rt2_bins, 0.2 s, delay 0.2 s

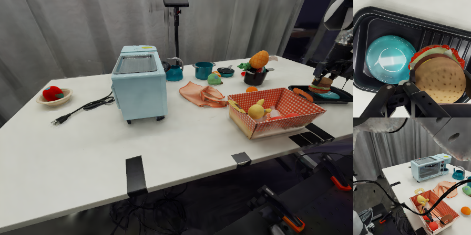R 438 -474 82, 1 0 -100, 27 96 0, 64. Camera 141 390 382, 73 -31 -61, -41 -91 -2

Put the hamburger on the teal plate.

0 125 118 125 128 128 128 186
